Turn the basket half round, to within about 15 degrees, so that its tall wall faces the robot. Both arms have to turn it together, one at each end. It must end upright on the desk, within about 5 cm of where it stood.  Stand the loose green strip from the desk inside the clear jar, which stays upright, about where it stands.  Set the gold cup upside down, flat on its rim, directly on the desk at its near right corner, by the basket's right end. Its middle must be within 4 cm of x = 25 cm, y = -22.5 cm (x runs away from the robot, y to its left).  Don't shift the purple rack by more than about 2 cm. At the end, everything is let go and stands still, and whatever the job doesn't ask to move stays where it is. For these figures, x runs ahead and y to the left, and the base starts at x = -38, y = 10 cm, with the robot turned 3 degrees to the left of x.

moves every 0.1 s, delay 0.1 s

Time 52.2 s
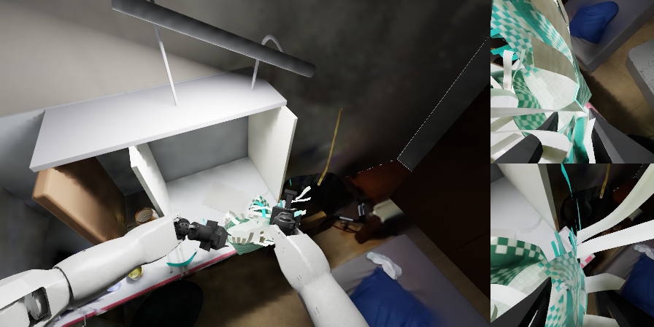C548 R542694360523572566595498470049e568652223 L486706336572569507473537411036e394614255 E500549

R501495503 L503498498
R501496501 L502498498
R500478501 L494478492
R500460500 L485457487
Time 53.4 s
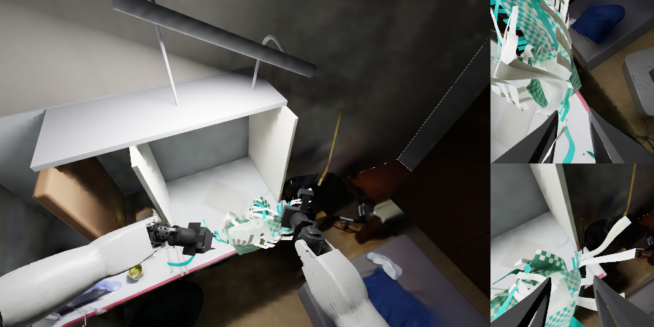C548 R544673353492550586598521497049e587651205 L473691328568571516490531405036e378601243 E500549

R511494480512489507500e535488472 L480498499497489502500
R511496480511489507500 L482498497497490501500e493495485
R510496480511489506500 L482500497497490501500e494496485
R511494482512489506500 L482504494497489501500
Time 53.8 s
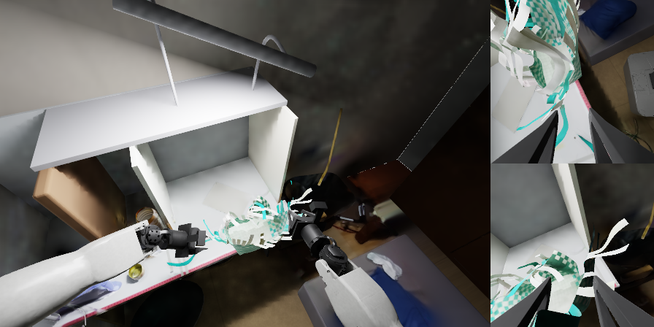C548 R546670346472532590593531518049e600647196 L466690329564573524504528404036e375599238 E500549

R509494482512489506500 L483506493496490502500
R509496482512489506500 L483505495497491501500
R509498482511490506500 L484505500498491501500
R509498482511490506500 L484505501498490501500
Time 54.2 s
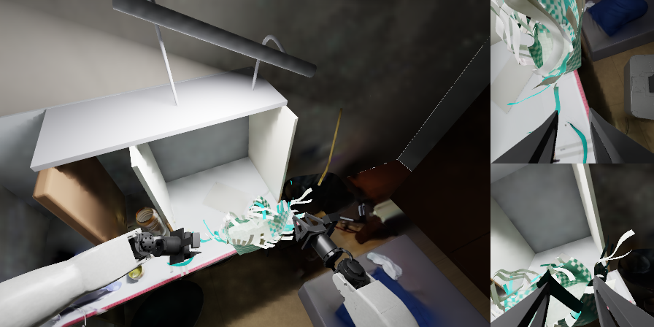C548 R547666340454511588585535540049e610643191 L460694326560575528516523404036e373598234 E500549

R507496482511489507500 L485508500497490501500
R506496483511489507500 L484511498497491502500
R506496484512490507500 L485513500497492502500
R506497484512490507500 L485514502498491501500
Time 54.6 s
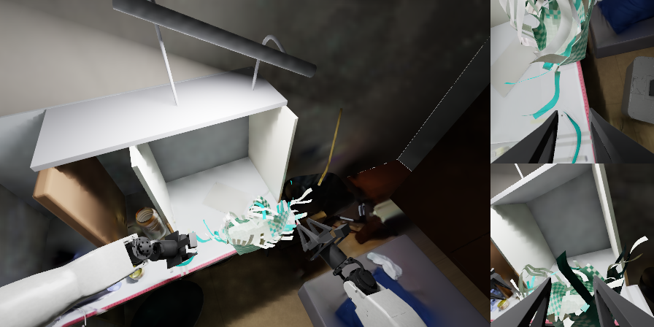C548 R548664333441492581574536557049e614641190 L457697325556577532526520406036e372598233 E500549

R505497485511489507500 L486517504498491501500
R504496485512489506500 L487519502498492501500
R503495486512490506500e496501508 L490522502498492501500
R501493487512490507500e494503510 L492523503498492501500
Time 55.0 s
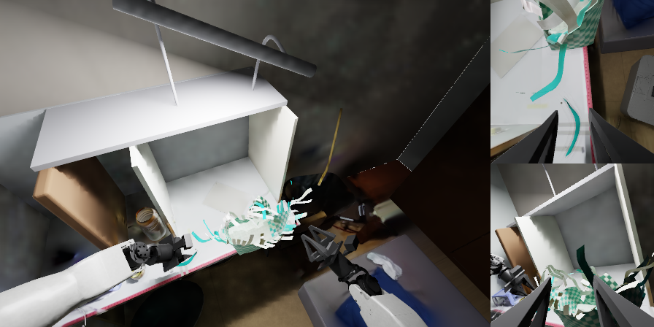C548 R549662324429470564557531577049e615641192 L450705326550579536538518409036e374600232 E500549

R500494486512490508500 L492524504497493501500
R500494487512490508500 L492523505498493500500
R499495488511490507500 L492521505498493500500e511515497
R499496491509492506500 L493519503498494501500e510513497
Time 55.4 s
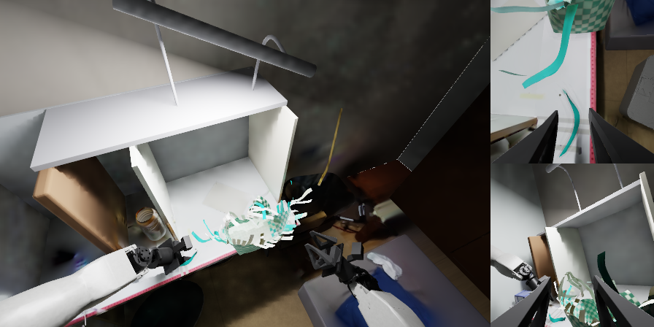C548 R549660318425454548542523588049e613642195 L446714327546580538545516412036e377604232 E500549

R499495494508494505500 L496517500498495501500
R499496497504497503500 L498511497
R499497497503498502500 L498507501
R499497495504497503500 L496507502500497500500
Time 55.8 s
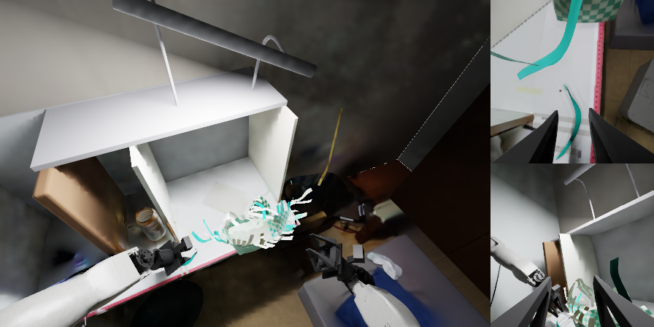C548 R549659316425445537533517593049e611644199 L445719328544581539549515414036e379609231 E500549

R499498494504496503500 L496507502500497500500
R499497497503497502500 L499506501499497500500
R499496497504497502500e491502503 L498506502
R499497496504497502500e491502504 L498506502499498500500
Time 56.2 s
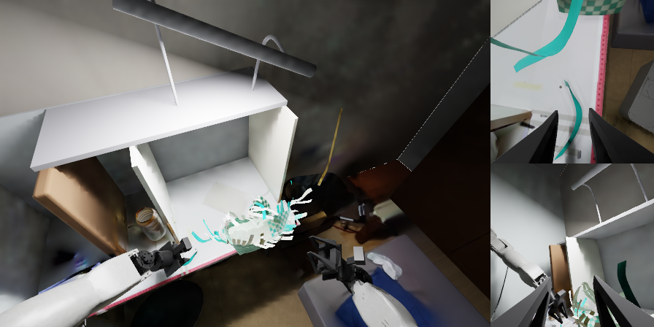C548 R549659313425441529527512595049e610645201 L444722328542581540552514416036e380610231 E500549

R499497498502498503500 L497505502
R500497499 L498502501
hold
hold
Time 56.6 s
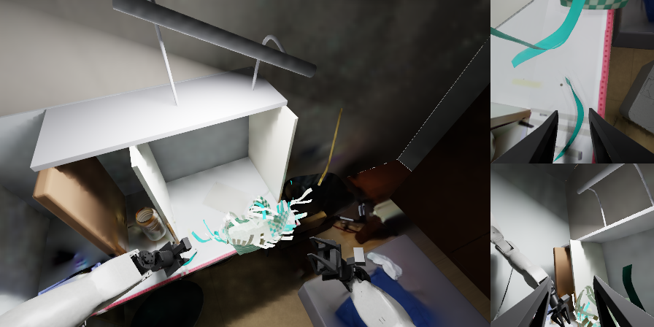C548 R549658312426438527526511596049e608646202 L443724329542582540553514416036e381611232 E500549

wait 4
L500501501500499500500
L501504501
L502505500
L503504501501499500500
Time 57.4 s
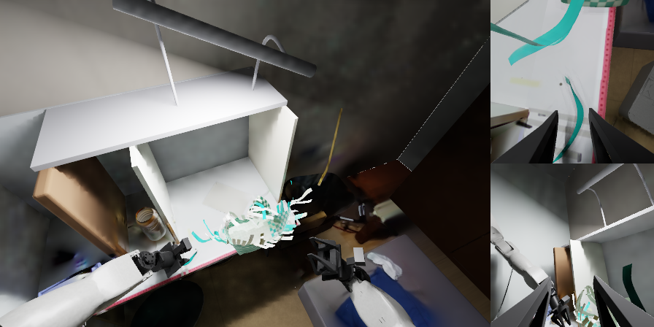C548 R549658312426438527526511596049e608646202 L443726329542582540554513417036e382612232 E500549

L502505501
L502505500
L502504500500499500500
L502504501
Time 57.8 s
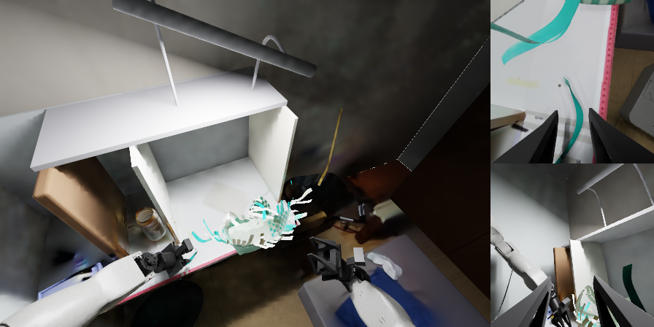C548 R549658312426438527526511596049e608646202 L444728329541581541555514418036e384614232 E500549

L501504501
L501505501
L501505501
L502504500
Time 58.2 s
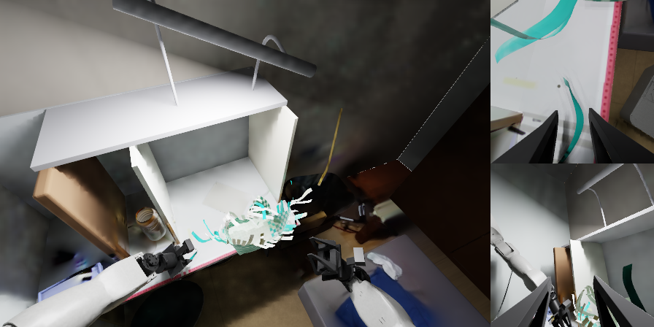C548 R549658312426438527526511596049e608646202 L444731330541581542556514418036e385615233 E500549

L502505500
L501505500
L500505500
L500504500
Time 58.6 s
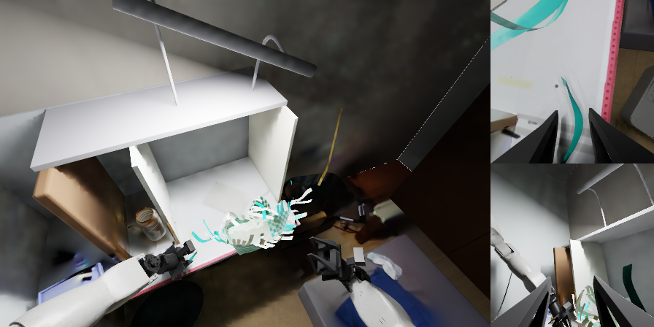C548 R549658312426438527526511596049e608646202 L444733330541581542556514418036e387617233 E500549

L500505500
L500504500
L501503500
L501502500
